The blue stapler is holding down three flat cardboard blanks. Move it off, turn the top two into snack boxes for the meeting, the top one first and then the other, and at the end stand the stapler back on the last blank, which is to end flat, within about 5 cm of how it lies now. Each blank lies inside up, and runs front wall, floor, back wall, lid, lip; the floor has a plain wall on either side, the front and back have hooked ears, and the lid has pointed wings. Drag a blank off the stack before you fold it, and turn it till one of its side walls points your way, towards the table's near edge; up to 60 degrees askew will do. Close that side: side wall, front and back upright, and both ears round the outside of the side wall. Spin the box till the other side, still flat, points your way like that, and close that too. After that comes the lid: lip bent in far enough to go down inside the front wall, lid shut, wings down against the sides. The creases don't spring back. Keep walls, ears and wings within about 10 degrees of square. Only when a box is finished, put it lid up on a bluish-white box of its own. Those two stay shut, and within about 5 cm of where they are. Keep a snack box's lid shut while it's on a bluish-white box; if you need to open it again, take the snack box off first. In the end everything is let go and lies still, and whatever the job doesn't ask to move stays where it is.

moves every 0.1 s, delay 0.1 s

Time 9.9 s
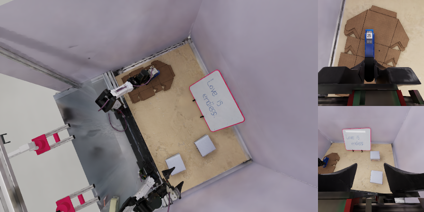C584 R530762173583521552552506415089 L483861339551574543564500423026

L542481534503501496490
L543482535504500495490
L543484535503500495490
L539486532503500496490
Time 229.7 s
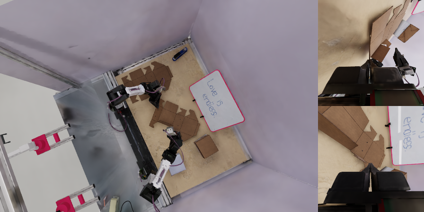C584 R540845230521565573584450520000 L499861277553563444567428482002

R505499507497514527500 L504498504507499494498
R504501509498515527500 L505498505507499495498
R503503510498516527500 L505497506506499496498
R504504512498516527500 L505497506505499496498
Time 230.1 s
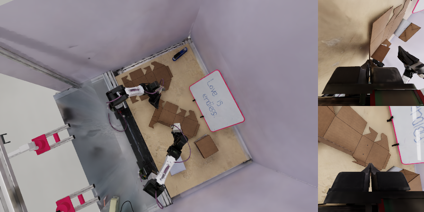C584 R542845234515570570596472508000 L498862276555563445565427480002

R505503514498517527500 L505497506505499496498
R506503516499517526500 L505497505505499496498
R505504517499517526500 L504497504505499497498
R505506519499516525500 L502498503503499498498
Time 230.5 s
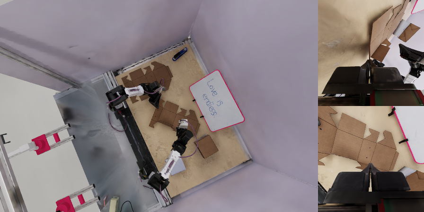C584 R544847239509574567600493494000 L499862277555564446564426479002

R506507521499515524500 L501499502
R508509524499514522500
R509512526500513521500
R510517529500511519500
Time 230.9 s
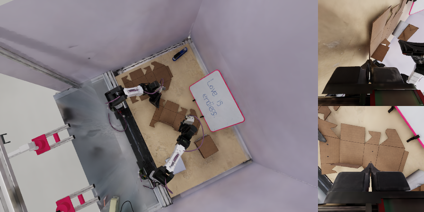C584 R546851248502576565596516478000 L500861278557564449562425477002

R511521530501509517500
R511520527501507514500
R511521527501506512500
R512521529502505509500
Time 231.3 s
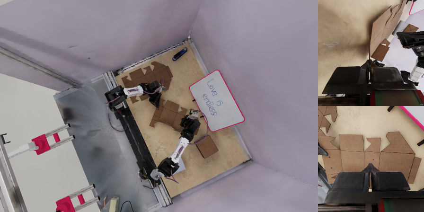C584 R548860257496576565590531470000 L500861278557564449562425477002

R511514524503504507500
R508513519502502504500
R507510516502501502500
R508506516503500500500
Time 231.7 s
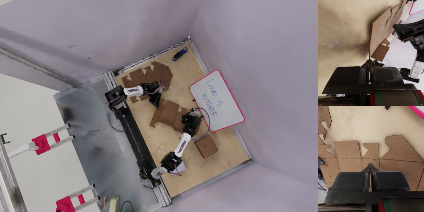C584 R551868262493577564586537465000 L500861278557564449562425477002

R509506514504500499500
R506508509503500499500
R505507508503499499500
R504507506503499499500
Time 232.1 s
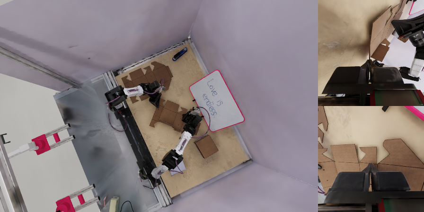C584 R552872264493576565585538464000 L500861278557564449562425477002

R503509505
R502507503 L502492498500500502498
R501507501 L504482497
R501507500 L509469496501500504498
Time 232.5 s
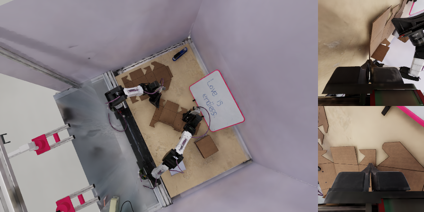C584 R553872266494575566586538465000 L500861278557565449563426477002

R501507500 L514457494501500504498
R501507499 L521450492502500503498
R500508498 L524448490
R499509497 L527452489501499502498
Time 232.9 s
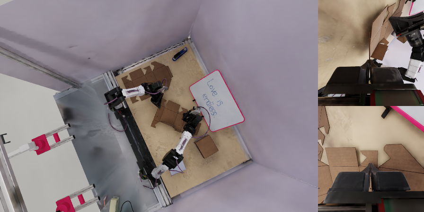C584 R554872267495574568586538466000 L504853277553569450567430474002

R498508497 L529457488500498503499
R498507497 L531462487500498504499
R499507496 L533470487501498504499
R499507496 L533478487501499505499
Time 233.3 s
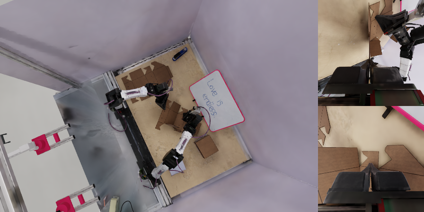C584 R553872267494573568586539467000 L512841273552569450567431474002

R499506496 L533481488501498505499
R499506496 L524487491501498504498
R500506496 L521492492501498504498
R500506496 L518495493501498504499
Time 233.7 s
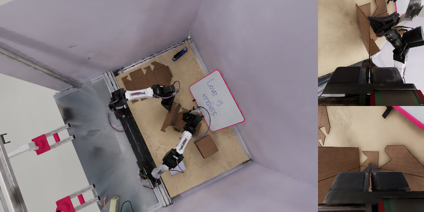C584 R553872267493573568586539467000 L522836269549572451570434473002

R500506496 L517495494501498503498
R499506496 L517497494501498503498
R499506496 L514498496501498503498
R499506496 L513499496501498503498
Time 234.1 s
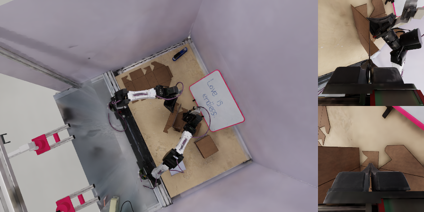C584 R553872267493573568586539467000 L527835268548573452571435472002

R500506496 L511499497501498503498
R500506496 L510500497501498503498
R500505496 L510500497501498503498
R499506496 L511500497501498503498
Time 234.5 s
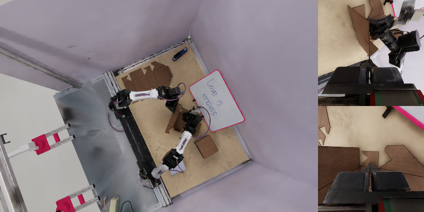C584 R553872267493573568586539467000 L530834267547574452572436472002

R499506496 L510500497501498503498
R499506496 L507500498501498503498
R499506496 L505500500501498502498
R500506496 L502501500
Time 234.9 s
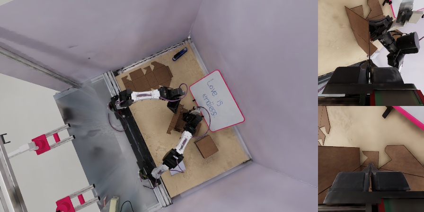C584 R553872267493573568586539467000 L532834265546575452572437472002

R500506496 L502500500
R500506496 L502501500
R499506496 L502500500
R499506496 L502501501
R499506496 L502501501
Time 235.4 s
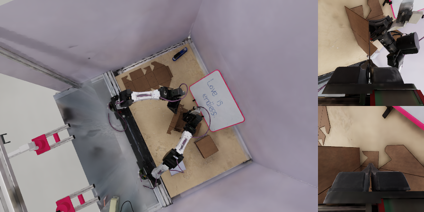C584 R553872267493573568586539467000 L533834265546575453573437472002

R500506496
R500506496
R500506496
R500506496
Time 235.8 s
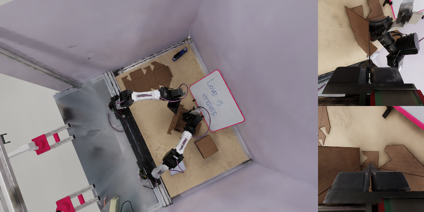C584 R553872267493573568586539467000 L533834265546575453573438472002

R500506496
R500505496
R501496492497500500500 L500501501
R502488488496499500500 L499502501499500499498
R503476482495499500500 L495504502497500496498
R501465477494498500500 L492506503496500493498
R503453471493499498500 L484509505495500489498
R503441468493500496500 L477510509494500486498
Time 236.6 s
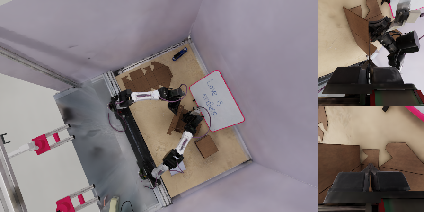C584 R552873263490576564586539466000 L533835264549572451570434473002

R505434472495500493500 L476510511494500487499
R507424475496502490500 L475510512495500490499
R508432486500501489500 L482509509497500495499
R507433482498502489500 L480510508498500496499
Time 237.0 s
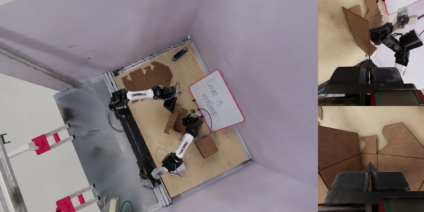C584 R551865254490583555585536462000 L527836266559561447560423478001

R506440483498503489500 L480510508499500497499
R502439479497506488500 L474512509501500501499
R499435477497510487500 L471513511502500505499
R494432476498515485500 L469514511504500509499
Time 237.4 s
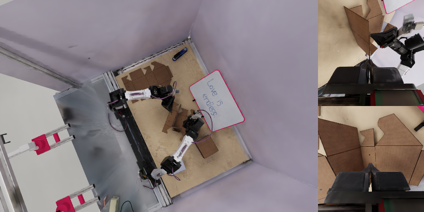C584 R552859249494587549586530458000 L525837268561558446557420480001

R488434474498521485500 L466516512505501512499
R482443476498525486500 L464519512507501516499
R482448479499528487500 L463521511508501519499
R488456483501529488500 L465522510510501522499
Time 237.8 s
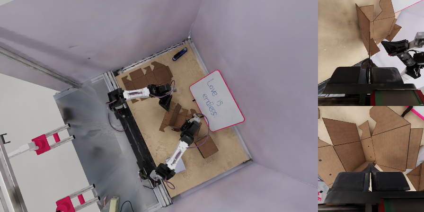C584 R547845242511590543581517444000 L518840270555565448564427478002

R493461484503529488500 L471516510510501522499
R498467488505527489500 L478515509511502522499
R501470491507524490500 L482518506511502523499
R504471496509521491500 L483523503511503525499
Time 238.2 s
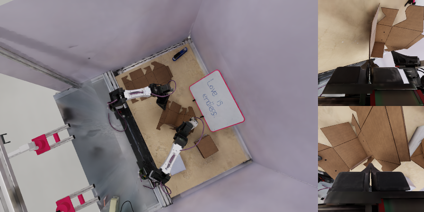C584 R543841237525590534568509427000 L512845274540580455579445473002

R505471500511519491500 L484525501510503526498
R506470503513517492500 L485525501510503526498
R505469504514516492500 L485524501509502525498
R505468505515515492500 L487522500509501523498
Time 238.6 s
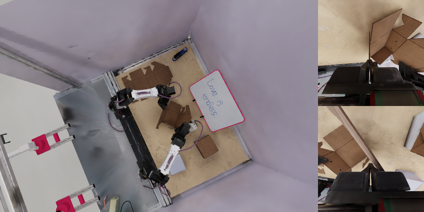C584 R542842235532590531557508418000 L510853274518591463589469467002

R506468505516515492500 L488519500508500522498
R505469506516514492500 L490517500507500519498
R505469506517514492500 L492515500506500517498
R504469506517515492514 L491508499504500512498
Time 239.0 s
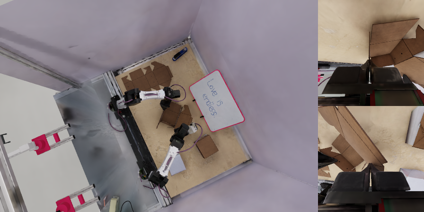C584 R541843234535588531548511413000 L510860274502595470592487464002

R504469507518515492506 L491502500502499509498
R491469508520516491518 L490499500501499506498
R477470509521517491511 L491499500501500504498
R466471510521516492527 L492499500500500504498
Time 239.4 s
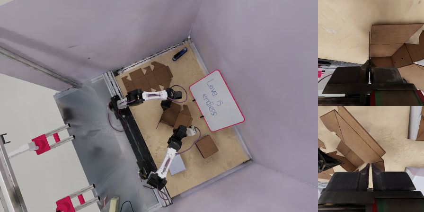C584 R538844234541585533538517409012 L510863274494596472593495464002

R463469513521516492516 L492499500500500503498
R467470513521516492511 L492499500500500503498
R480472510518515493500 L494499499
R480474509518515494515 L496499499
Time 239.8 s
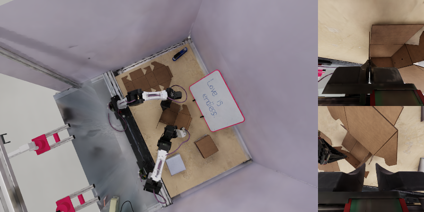C584 R525844235545581537532524408033 L509863274492596473593497464002

R478474509518515494515 L498499498
R470476509518515494511 L499499498
R476474509517512494500
R478476509518513494513
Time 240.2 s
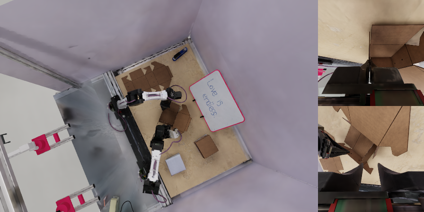C584 R514845237549578539527529408048 L508862274491596473593499464002

R479477509518515495513
R474479510519515495509
R468481515519515495505
R470488516518516496505
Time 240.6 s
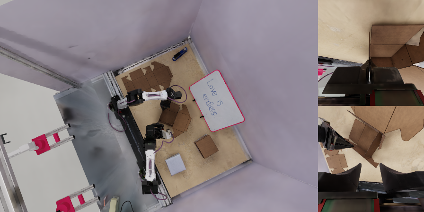C584 R502846239552574542522536409060 L508863274491596473593499464002

R473494516516517496500
R476497518515516496505
R481493519516515496500
R489487517515513496500
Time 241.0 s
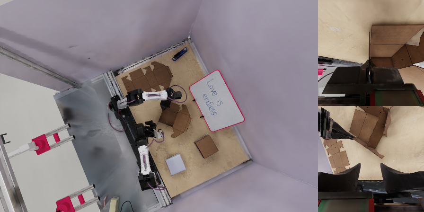C584 R488852243557570542514542410067 L508863274491596473593499464002

R500488514514510496500
R507488512512508497500
R509489512511506497500
R509490510510505497500
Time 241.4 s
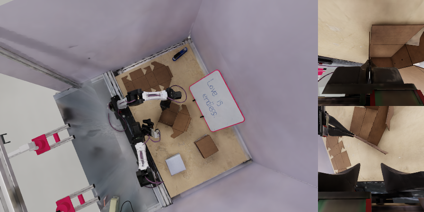C584 R485855245560568542509546412069 L508862274491596473593499464002

R510492508508504496500
R510491507508504496500
R510491507508504496500
R511491507508504496500
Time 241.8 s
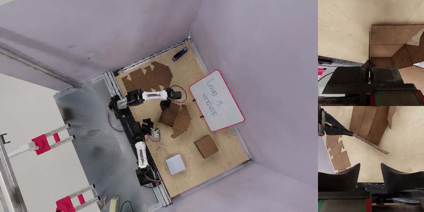C584 R485858246560568543509547412069 L508862274491596473593499464002

R511492506507504496500
R512491507507504496500
R512489506507504496500
R511486506507504496500
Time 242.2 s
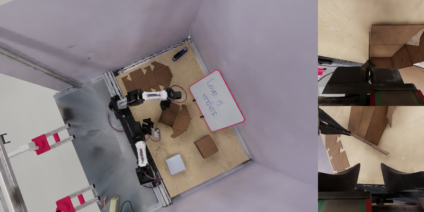C584 R485861247560568543509548413069 L508863274491596473593499464002

R510484505506504496500
R510483505506503496500
R510483505506503496500
R510482505506503496500
